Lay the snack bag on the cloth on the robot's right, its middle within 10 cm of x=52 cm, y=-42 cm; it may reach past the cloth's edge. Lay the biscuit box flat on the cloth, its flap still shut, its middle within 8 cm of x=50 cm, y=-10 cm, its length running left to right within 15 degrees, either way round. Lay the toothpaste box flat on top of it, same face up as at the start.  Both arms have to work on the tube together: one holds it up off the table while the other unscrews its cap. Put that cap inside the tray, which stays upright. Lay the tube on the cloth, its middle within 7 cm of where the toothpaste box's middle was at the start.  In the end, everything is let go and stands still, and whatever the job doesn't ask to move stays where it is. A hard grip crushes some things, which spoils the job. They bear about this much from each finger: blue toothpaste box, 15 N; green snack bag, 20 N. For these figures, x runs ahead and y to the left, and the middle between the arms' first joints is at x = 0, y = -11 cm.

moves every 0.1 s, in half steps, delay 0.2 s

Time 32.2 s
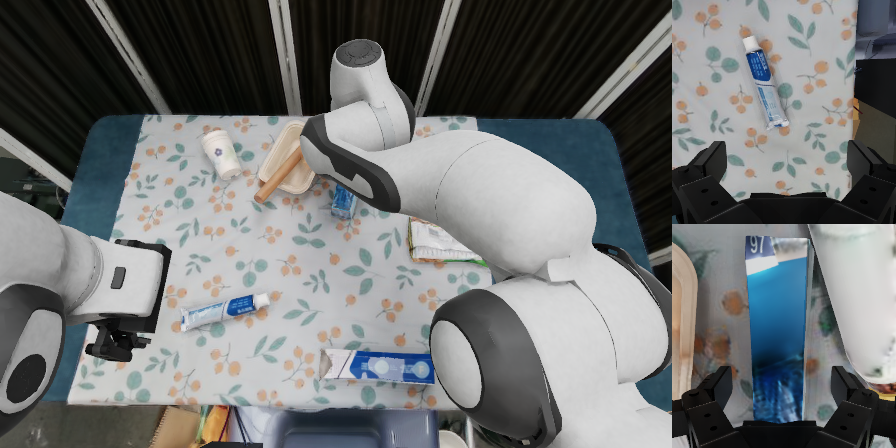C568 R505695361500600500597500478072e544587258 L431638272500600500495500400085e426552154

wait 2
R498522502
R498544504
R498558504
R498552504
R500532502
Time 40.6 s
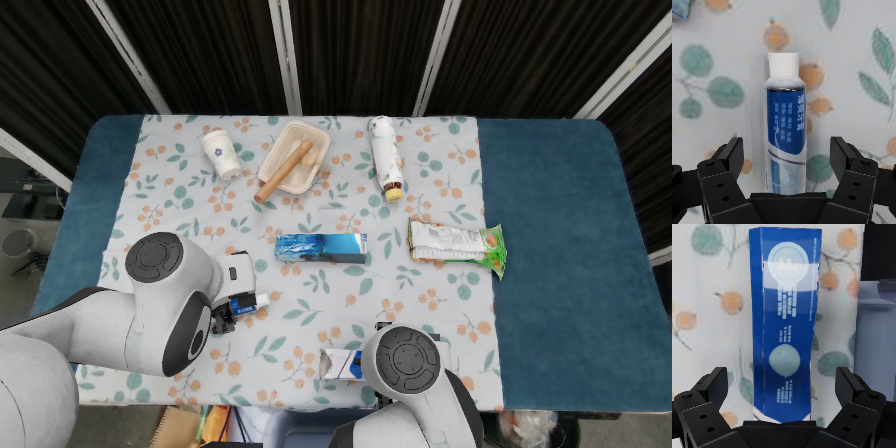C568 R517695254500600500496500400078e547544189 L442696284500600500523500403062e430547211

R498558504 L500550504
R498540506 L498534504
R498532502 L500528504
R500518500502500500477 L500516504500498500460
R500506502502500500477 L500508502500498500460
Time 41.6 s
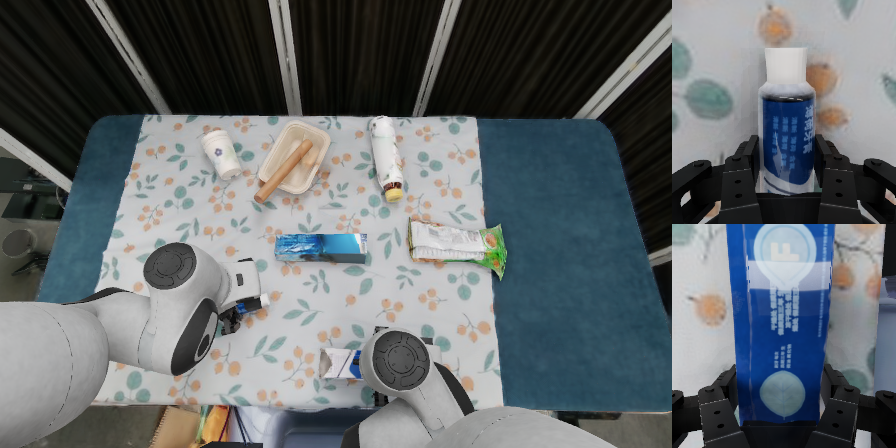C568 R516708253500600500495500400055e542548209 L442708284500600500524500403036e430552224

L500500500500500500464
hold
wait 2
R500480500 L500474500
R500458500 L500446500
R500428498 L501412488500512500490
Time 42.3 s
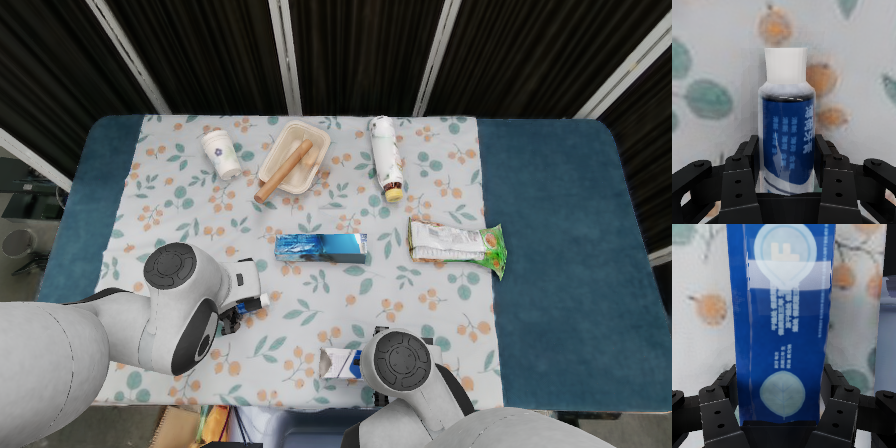C568 R516708254500600500495500400055e542547206 L442708284500600500524500403036e430551221

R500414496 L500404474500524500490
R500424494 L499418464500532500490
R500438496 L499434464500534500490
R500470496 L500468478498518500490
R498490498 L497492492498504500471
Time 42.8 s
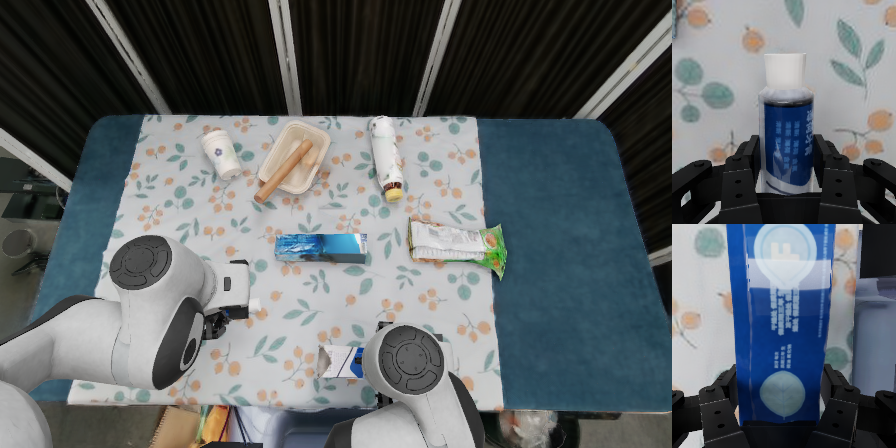C568 R517691254500600501495501400055e547544182 L442688279500600500505500400032e431545199

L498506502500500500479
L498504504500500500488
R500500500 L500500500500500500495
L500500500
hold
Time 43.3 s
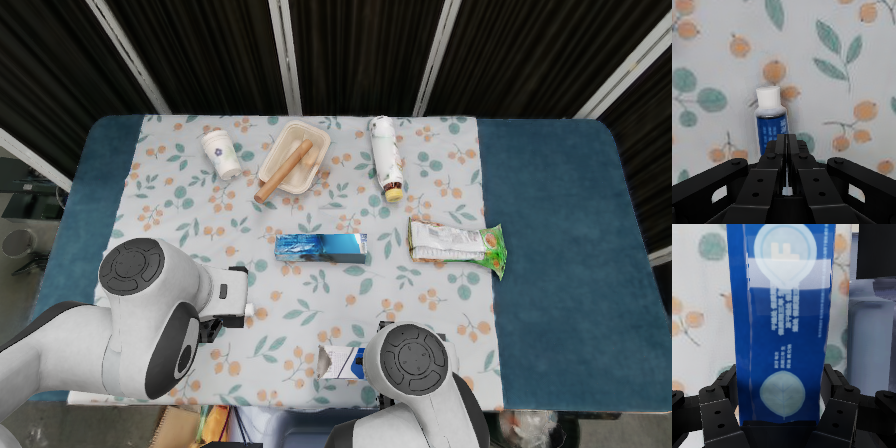C568 R517688253500600500495500400055e549544178 L442685277500600500500500400001e430544192

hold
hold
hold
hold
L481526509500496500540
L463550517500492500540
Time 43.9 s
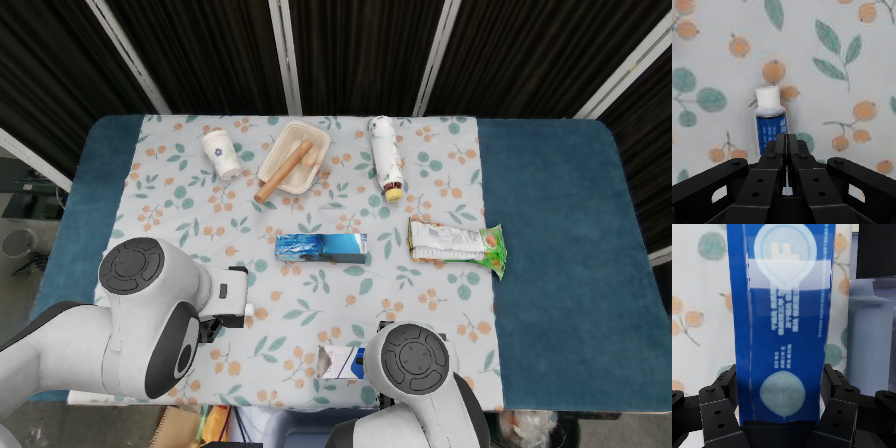C568 R517688253500600500495500400055e549544178 L442685278500600500500500400001e430544194

L451564521502490502540
L459556521502492502540
L481526511502496502540
L492508505500498500531
L500496502500500500522
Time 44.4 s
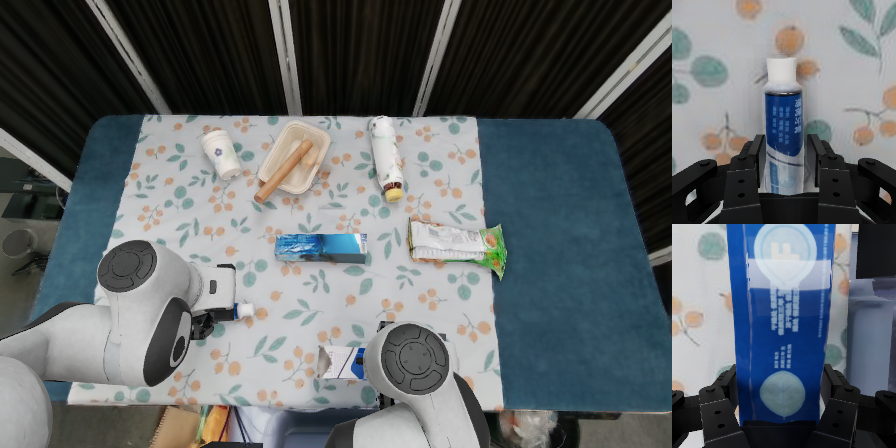C568 R517688253500600500495500400055e549544178 L434696281500600500507500400035e429546207

L500498500500500500514
L500498500500500500505
L500500498
hold
hold
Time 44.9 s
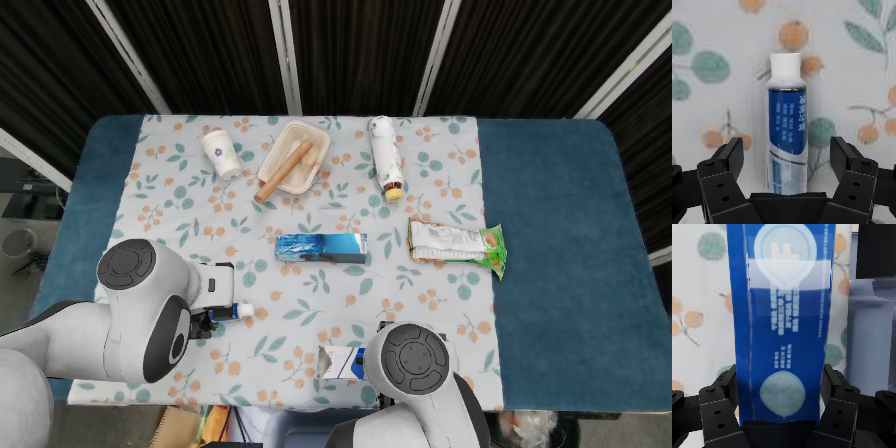C568 R517688253500600500495500400055e549544178 L434696281500600500507500400062e429547210

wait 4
L500520500
L498540500
L498552500
L498548504
L498532506
L498528504
L500516502500500500460
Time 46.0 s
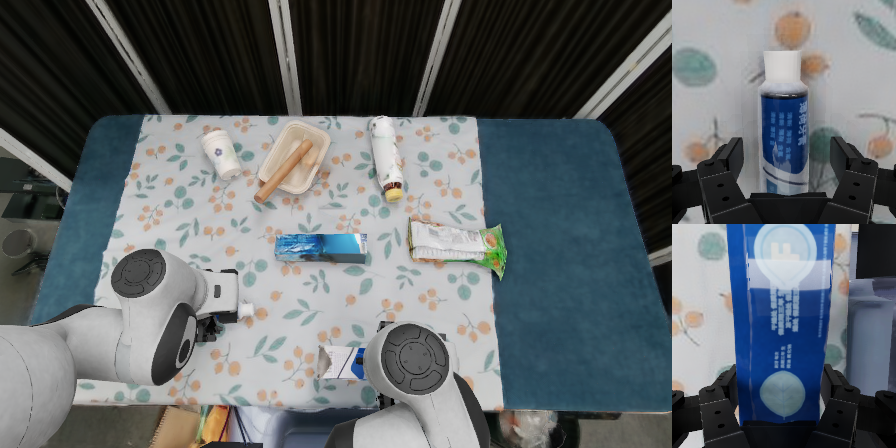C568 R517688253500600500495500400055e549544178 L433706281500600500507500400062e428549219

L500506502500500500460
L500500502500500500460
L500500502500500500460
L500500500500500500460
L500500500500500500464
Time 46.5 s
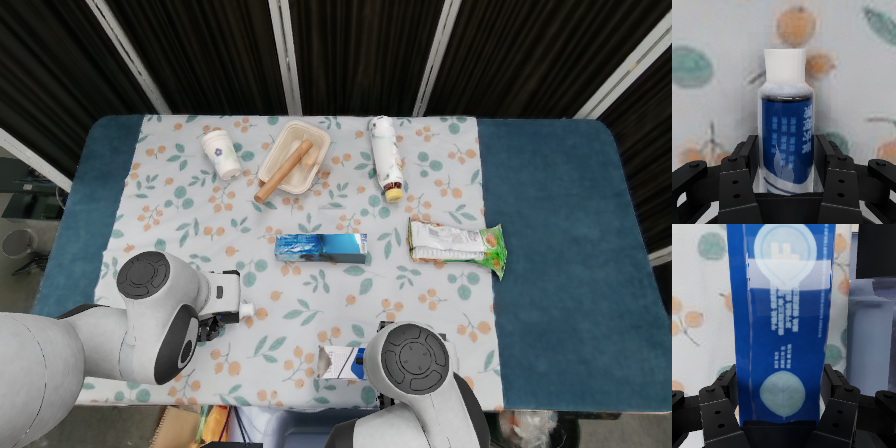C568 R517688253500600500495500400055e549544178 L433708281500600500507500400038e428551222

L500500500500500500464
L500476500500500500464
L500450500
L499414492500504500490
L501400484500508500490
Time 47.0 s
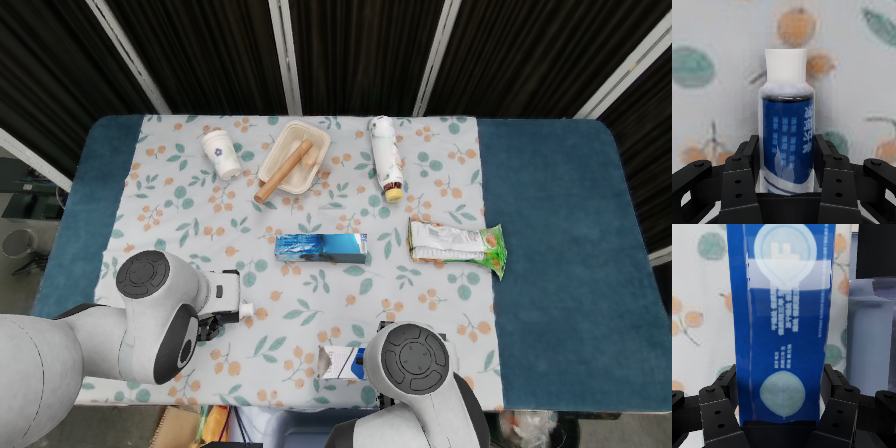C568 R517688253500600500495500400055e549544178 L433706281500600500507500400036e428550218

L500412478500508500490
L500430478500510500490
L501468486498506500490
L502492494
L502504502
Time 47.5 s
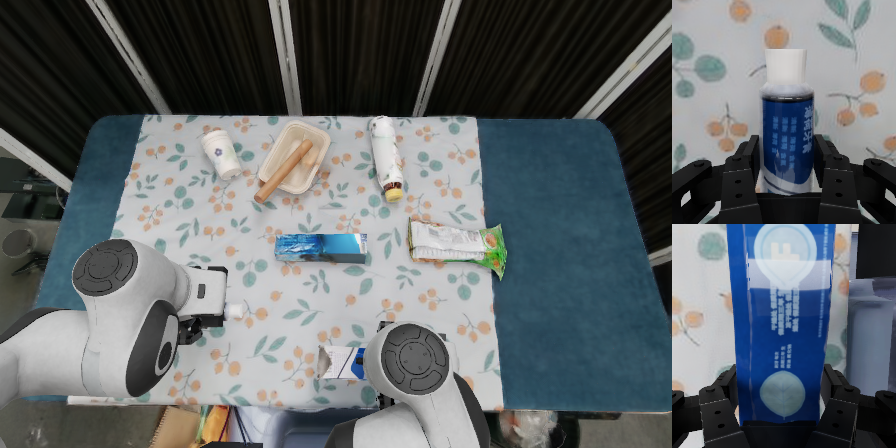C568 R517688253500600500495500400055e549544178 L433685278499600500501500400036e430544193

L500502504
L500498504
hold
hold
hold
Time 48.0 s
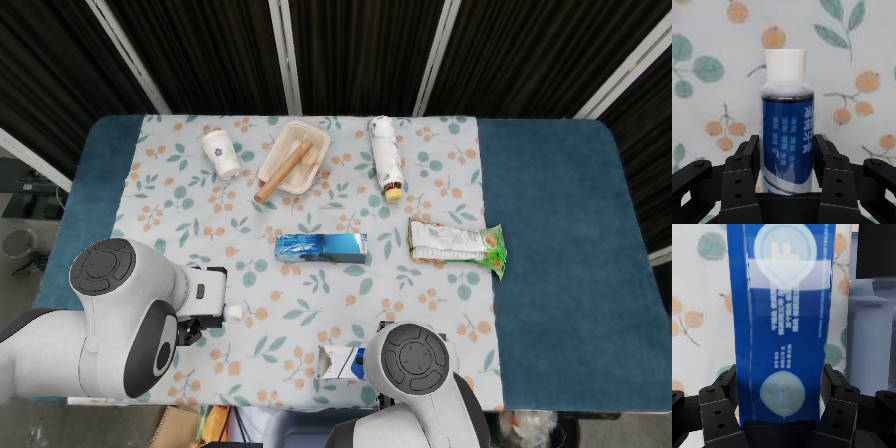C568 R517688253500600500495500400055e549544179 L433685277499600500501500400036e430544192

R488500525
R477498550
R460500589500498500500
R451502608
R444500618
R444500616500498498500
R446498614
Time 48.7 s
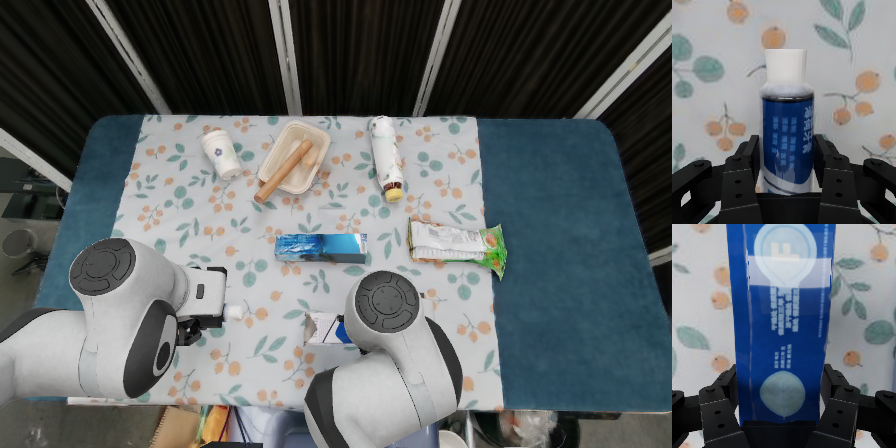C568 R507688274499600500496500400055e544546198 L433685277500600500501500400036e430544192

R444498612498498498500
R446498614
R446498618498498500500
R449504608
R451510596500498500500
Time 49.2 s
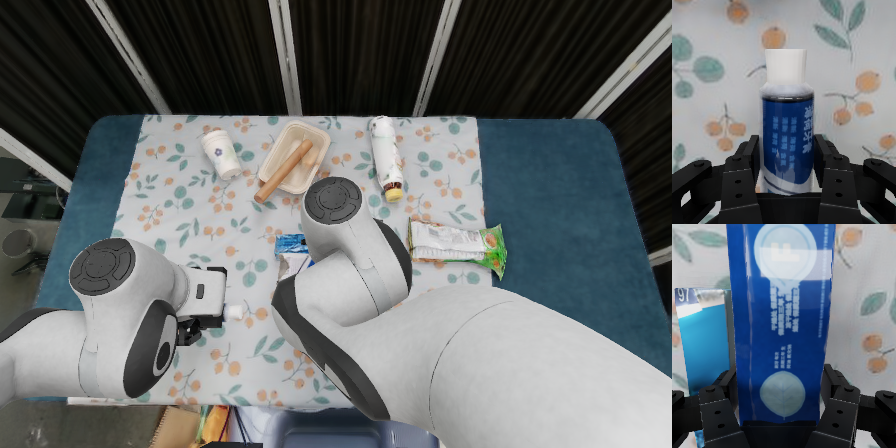C568 R495687301500600500498500400055e540552219 L433685277500600500501500400036e430544192

R470530556
R486548525
R498548500
R496532504
R496508502500500500523
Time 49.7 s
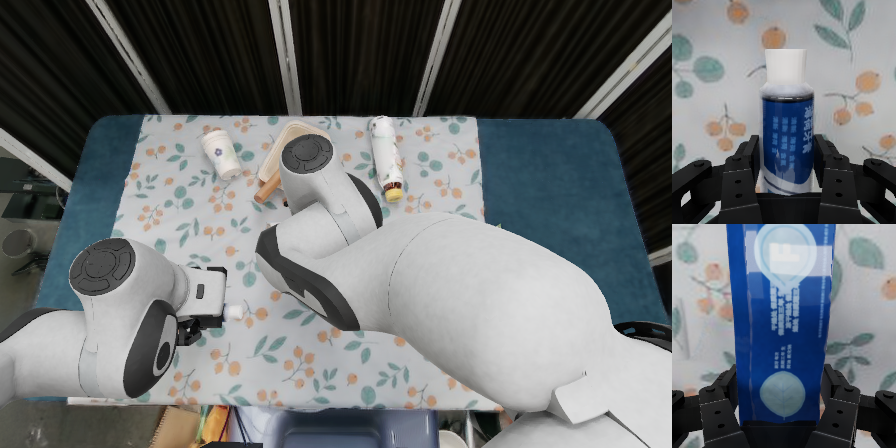C568 R488696317500600500500500400055e536562235 L433685277500600500501500400036e430544192

R496502502500500500523
R496502500500500500520
R496500500500500500511
R496500500
hold
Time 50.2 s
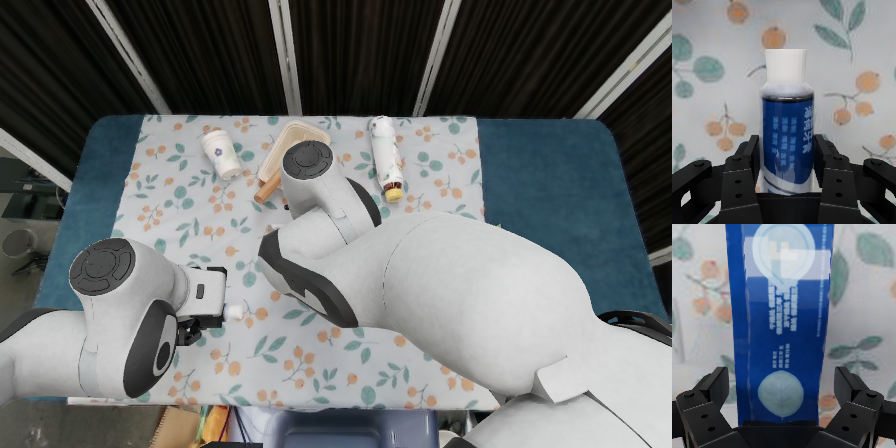C568 R487697317501600500500500400078e535563236 L433685277500600500501500400036e430544192

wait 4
R500476500 L524498500501500492490
R500450500 L548496501501500486490
R506408494 L586494500500500476490
R511388485 L606490501500500470490
R537404461497506520468 L623488503500500466490
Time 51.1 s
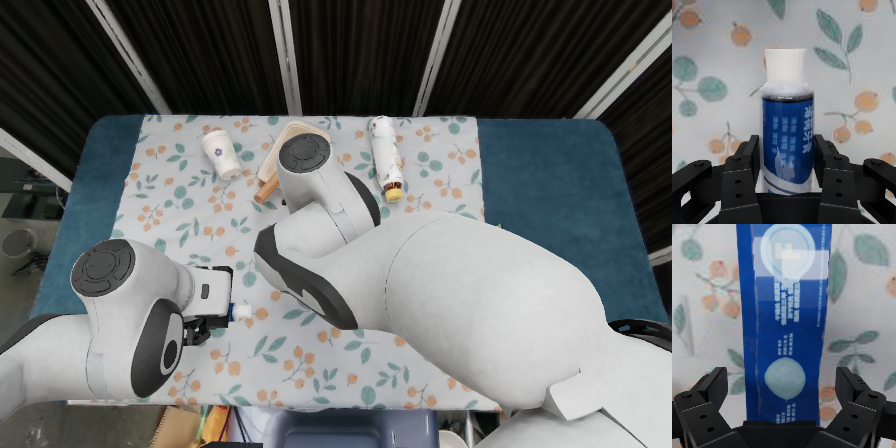C568 R487690317501600500500500400078e536561232 L440685278506600500501500400036e430544192

R558430442495510538468 L625490503498500466490
R587456426493512549471 L625490505499500464490
R587458420495512548481 L625488505499500462490
R576454416496512550490 L625488503499500464490
R582456416496512550500 L627488503499500464490
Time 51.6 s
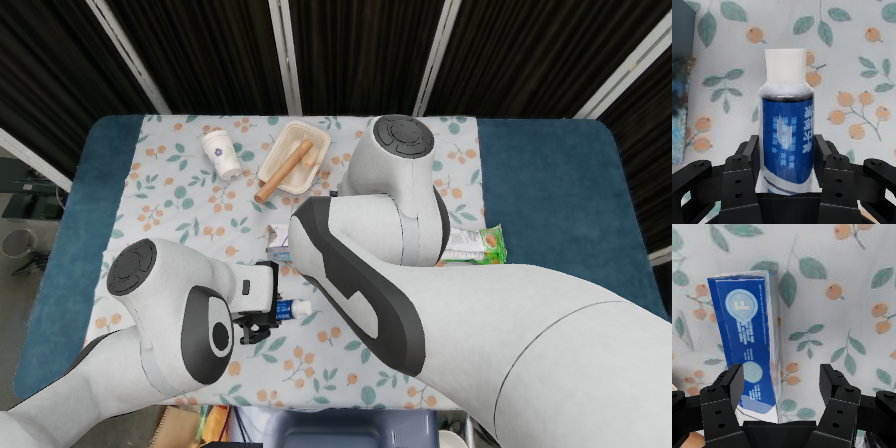C568 R500670306476597497492495400051e545549211 L471682278535594500501500400036e431544196

R589456420496512552500 L619490506502500468490
R587458420496514552500 L609492504500500470490
R567470427495512546500 L579492504500500478490
R548482436497510542500 L557492506501500482490
R504508466498506522500 L524496502499498492490
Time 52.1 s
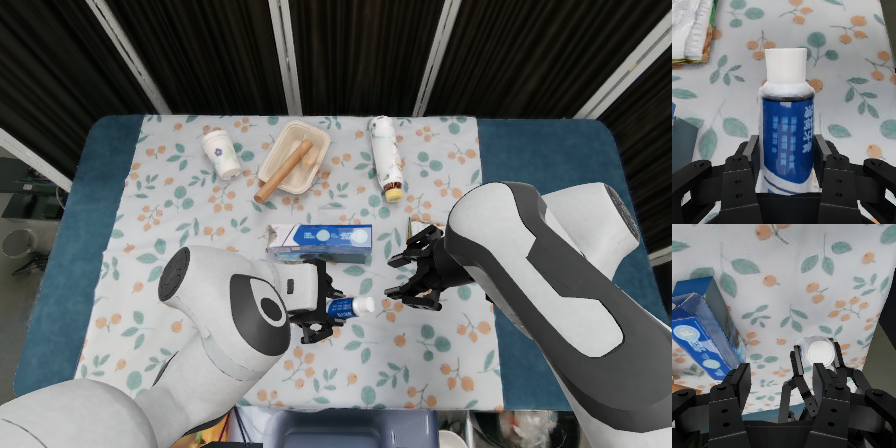C568 R521659286435576498484484403046e550544190 L500680278560580500501499400036e436546204

R479528483500502506500 L510498497
R470522498
R488510501
R508498501 L502496500
R504498498 L502496500
